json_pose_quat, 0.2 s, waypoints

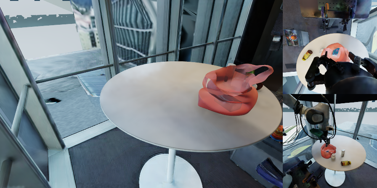R 419 -61 249, -5 10 -99, 3 99 10, 87. Camera 266 549 375, 75 -43 -51, -53 -85 -5
{"arm": {"position": [0.419, -0.061, 0.249], "rotation": [0.023, -0.013, -0.998, -0.052], "gripper": 0.087}}

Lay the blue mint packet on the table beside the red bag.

{"arm": {"position": [0.466, -0.046, 0.233], "rotation": [0.015, -0.026, -0.999, -0.030]}}
